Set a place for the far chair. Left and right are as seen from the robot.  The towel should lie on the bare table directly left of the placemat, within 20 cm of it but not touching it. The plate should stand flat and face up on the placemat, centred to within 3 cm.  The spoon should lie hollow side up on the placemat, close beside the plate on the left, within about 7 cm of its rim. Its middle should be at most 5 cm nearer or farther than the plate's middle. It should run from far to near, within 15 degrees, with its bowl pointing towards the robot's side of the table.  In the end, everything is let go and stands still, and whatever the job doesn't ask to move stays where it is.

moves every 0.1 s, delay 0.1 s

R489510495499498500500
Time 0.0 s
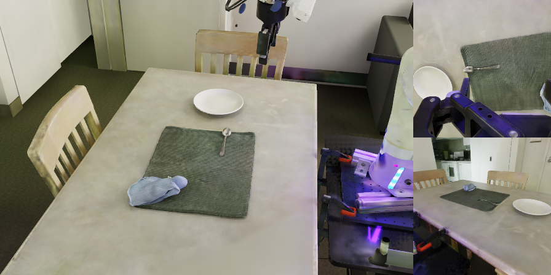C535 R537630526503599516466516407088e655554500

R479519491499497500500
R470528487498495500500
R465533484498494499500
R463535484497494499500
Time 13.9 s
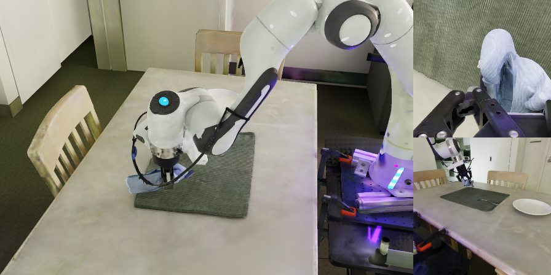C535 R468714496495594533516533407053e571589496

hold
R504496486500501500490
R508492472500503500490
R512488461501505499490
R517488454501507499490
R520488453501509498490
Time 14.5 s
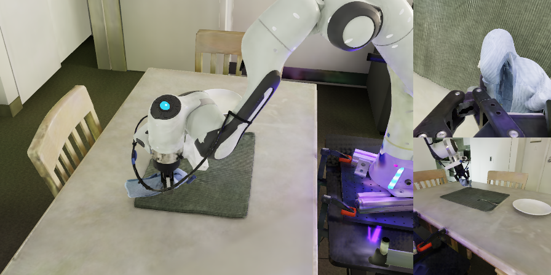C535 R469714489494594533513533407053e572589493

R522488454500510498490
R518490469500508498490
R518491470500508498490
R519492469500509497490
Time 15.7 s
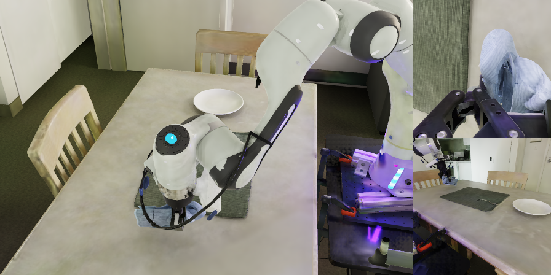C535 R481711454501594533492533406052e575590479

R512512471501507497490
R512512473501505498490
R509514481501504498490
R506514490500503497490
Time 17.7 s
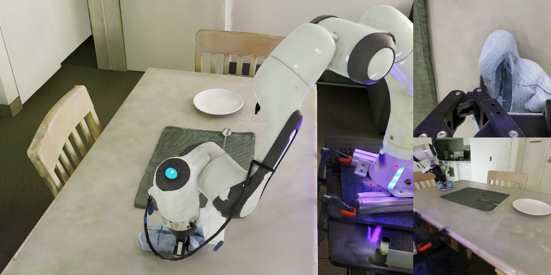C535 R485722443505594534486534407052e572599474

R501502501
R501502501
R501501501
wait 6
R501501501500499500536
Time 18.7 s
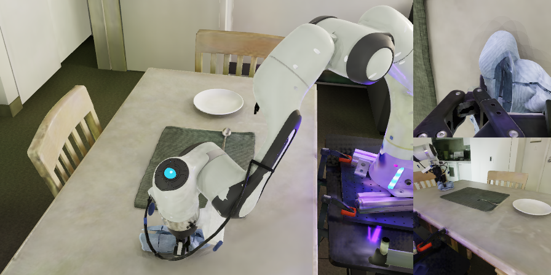C535 R485722443506594533486534407052e572600474

R501501501500499500536
R501501501500499500536
R499499500500499501528
R498495499500499501519
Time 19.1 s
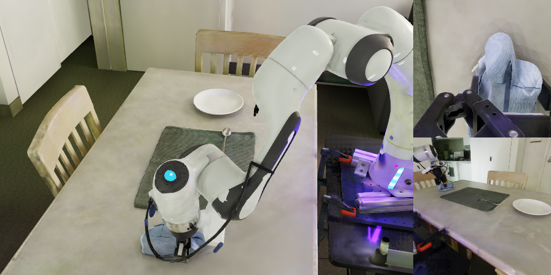C535 R486724444507594534486534407074e572600474

R497492499500499502510
R497491499
R498492499
R499492501
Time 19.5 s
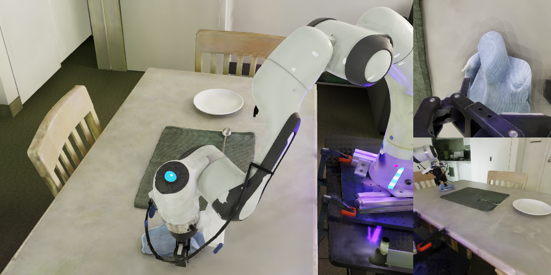C535 R485724443506594533486534407088e572601474

R500493501
R501496502
R502498502
R503500503
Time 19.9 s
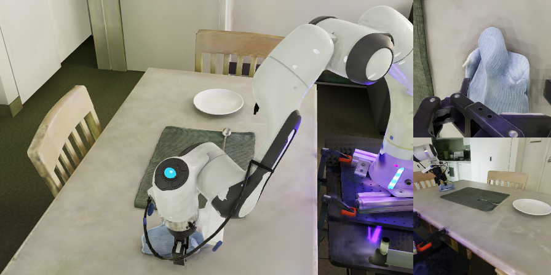C535 R484722443505594533486533407088e572600474

R503501503
R503500503
R502500503
R501499502
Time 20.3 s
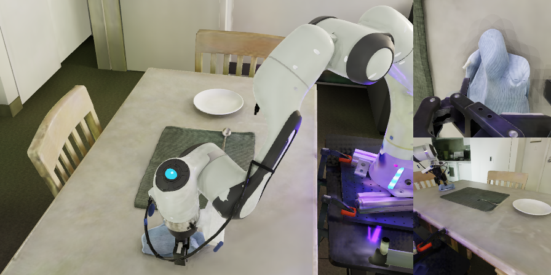C535 R485723443505594533487534407088e572600474

R500499502
hold
hold
hold
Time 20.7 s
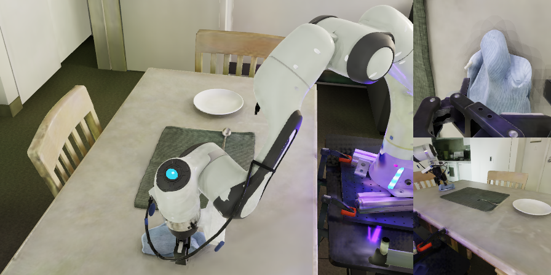C535 R485722443505594534487534407088e572599474

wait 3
R500477500
R500455501
R504437513498495499500
R509428524497489499500
R514444538496485498500
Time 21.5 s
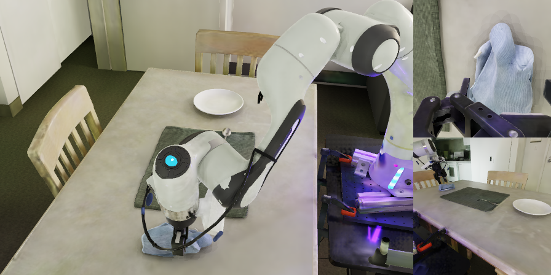C535 R484712444503594534488534407088e575593476

R518463548496484498500
R519480550495483498500
R517494536496486498500
R517499534495485498500
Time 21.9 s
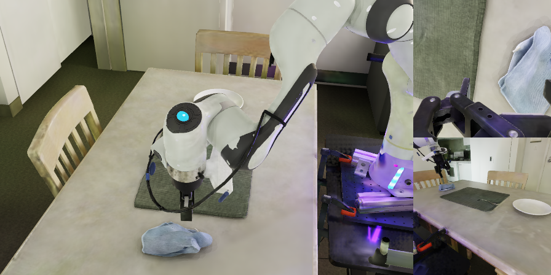C535 R486699457500595532500532405088e582580483

R515501533495484499500
R514501538494482499500
R511499529495486499500
R511498531495484499500
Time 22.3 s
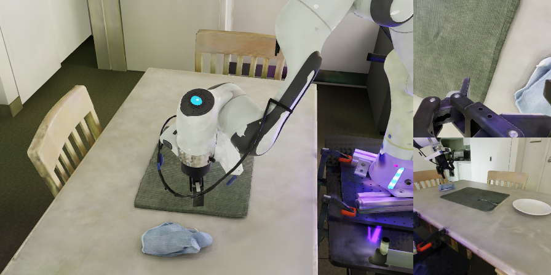C535 R490700469497596529514529405088e586573490

R511497532494482500500
R511498535494481500500
R511498541494480499500
R511497543494479499500
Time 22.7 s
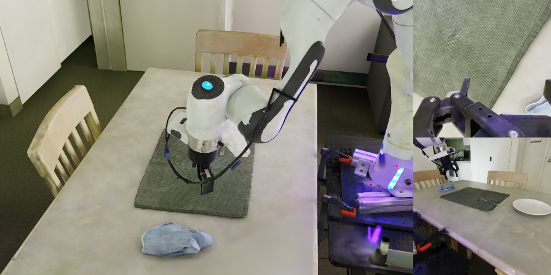C535 R493700480494597524528525407088e590569496

R510496538495480499500
R510496538494480499500
R511496537494479499500
R509497533494481499500
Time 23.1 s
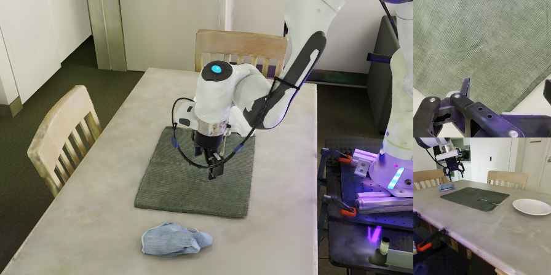C535 R496700494492598520546521414088e594566502

R509497534494481498500
R509497535493480498500
R507496532493482498500
R506496535494481499500
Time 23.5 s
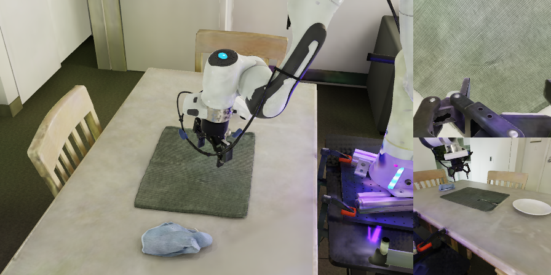C535 R500701506492599515562516423088e597563507

R506496537494481499500
R505496534494482499500
R505496536494482499500
R504496538495481499500
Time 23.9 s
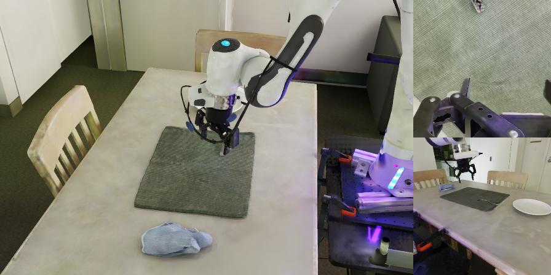C535 R504701519494599510575511435088e599562512

R504496537495481499500
R504496539495482499500
R504497540495482499500
R505497541495482498500
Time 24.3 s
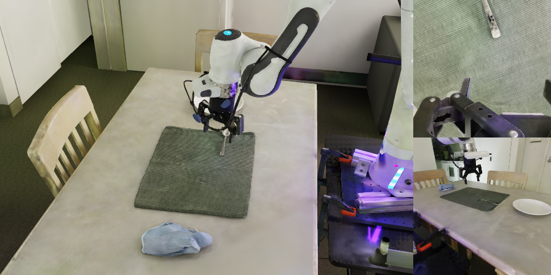C535 R507701532495600506586507449088e600562517

R502497529496487498500
R502497529496487498500
R500497531496487498500
R499497535496486498500
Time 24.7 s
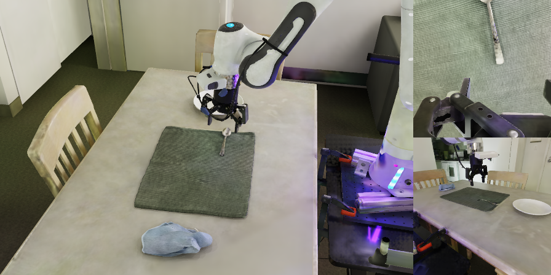C535 R511701543497600504592504462088e602562521

R496496531496489498500
R494497528496490499500
R492499523496492499500
R491500520496493499500
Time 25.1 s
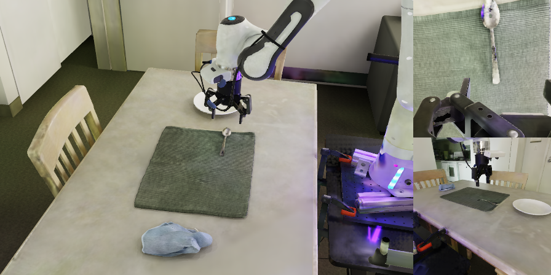C535 R514700553499600504596502473088e603562524

R490501518496494499500
R489502516496495500500
R488502514496496500500
R488502512496497500500
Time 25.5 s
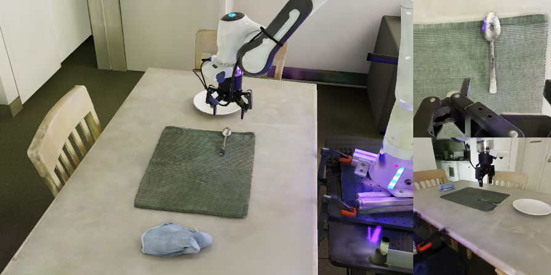C535 R516700558500600504598500478088e603562525

R488502511496497500500
R488502511496497500500
R488502512496497500500
R487502509496498500500
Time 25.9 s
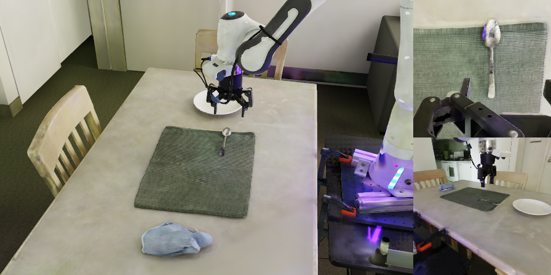C535 R516700561501600503598499481088e603563526

R487501507496498501500
R486501504496499501500
R486501503497499501500
R486501502497499501500
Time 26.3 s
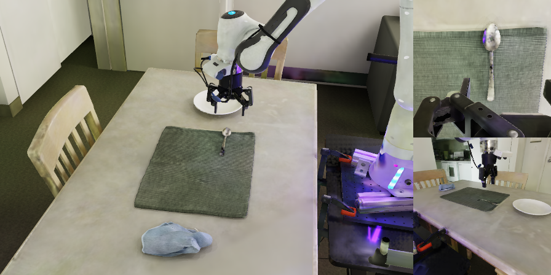C535 R516700562502600503598499482088e603563527

R486501502497499501500
R488501502497500501500
R491501502
R495501501
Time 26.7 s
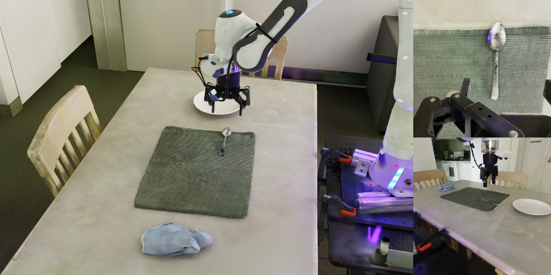C535 R514700563501600501598499482088e602564528

R498501500
hold
R501499499
R502498499
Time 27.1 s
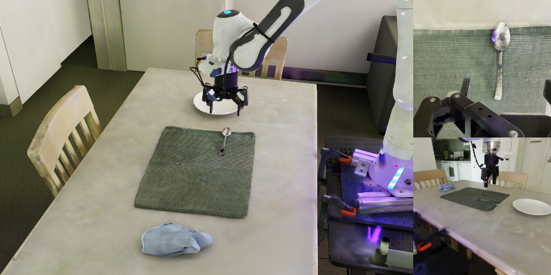C535 R513701563501600500598499482088e600565529

R502498500
R502498500
R502498500
R502498500
R502498500
R502498500
R503513497500499500460
R503528494500499500460
R503530494500499500460
R501539494501499501462
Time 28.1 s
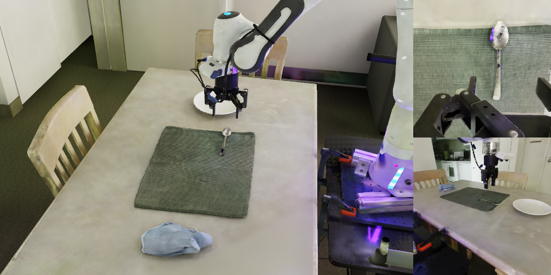C535 R514703562501600499598498482069e600566530

R499542495501498501471
R498541496502498501482
R497533498502498501492
R497529501503499501500
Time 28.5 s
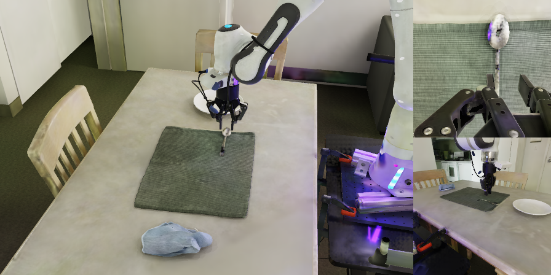C535 R515712560502600497599498483036e596569533

R496525503503500501500
R495523504504500501500
R495521504504500501500
R494520503504500501500
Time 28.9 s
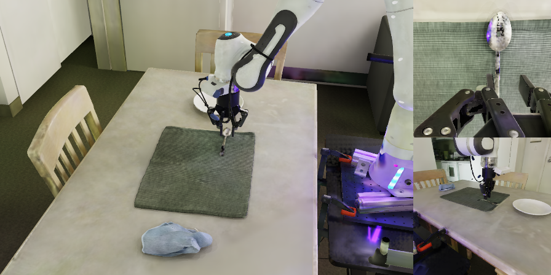C535 R515718560502600497599498484036e593571534

R494519503503500501500
R493518504503500501500
R493518504503501502500
R493516505504501502500
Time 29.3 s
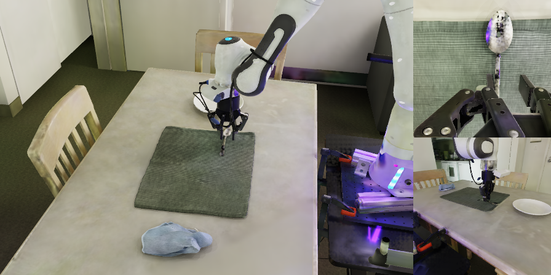C535 R516721559502600497599497484036e592573535

R493514505504500501500
R493511504504500501500
R493509503503500501500
R493508504503501501500
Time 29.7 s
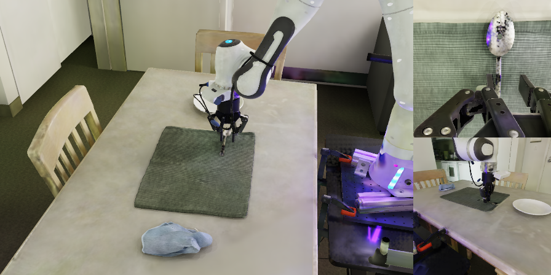C535 R516723559502600497599498485036e591574536

R493508504503501501500
R494507503
R495506501
R497503501
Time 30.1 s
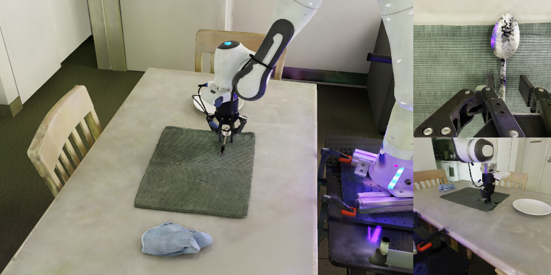C535 R514725560501600499599499484036e590575536

hold
hold
R501498501
R501498500
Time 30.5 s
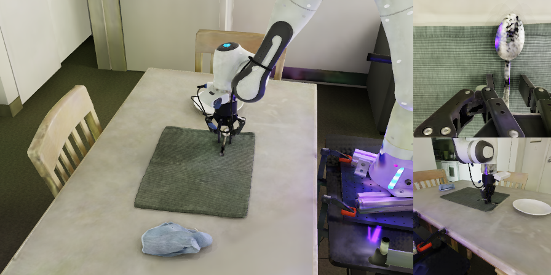C535 R513725560501600500599499484036e589576536

R502498499
R502499499
R502499499
R502499499
R502499499
R502499499
R502499499500500500464
R502499499500500500464
R502499499500500500467
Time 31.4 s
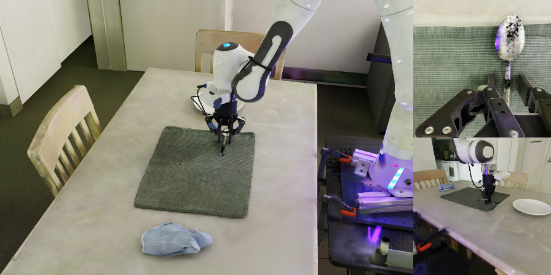C535 R513725560501600500599499484028e589576536

R502499499500500500477
R502499499500500500487
R502499499500500500493
R502499499500500500493
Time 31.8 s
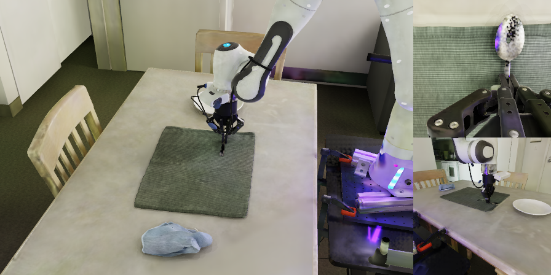C535 R513725560501600500599499484007e589576536

R502499499500500500493
R502499499
R501499500
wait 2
R499476501
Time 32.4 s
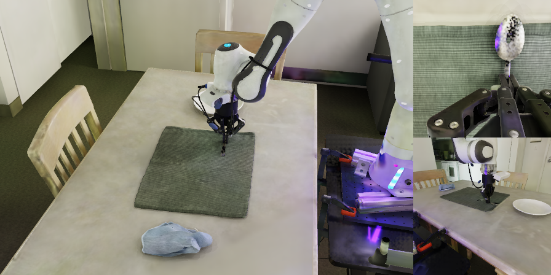C535 R514725560501600500599499484007e589575536

R499454501
R500456500
R503467498
R505483496
